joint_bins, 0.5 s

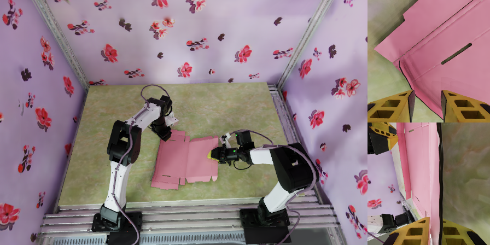R joints 13 96 32 9 -55 41, 266 -98 57, 13 88 -46, -7 -46 -89, 2. L joints -23 128 104 -66 4 23, 389 126 37, -5 -6 -100, -71 -70 8, 27. Camera -150 43 986, 55 -2 -84, -3 -100 1

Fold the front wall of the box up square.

128 128 128 128 128 128 0 128 130 132 126 125 84 77
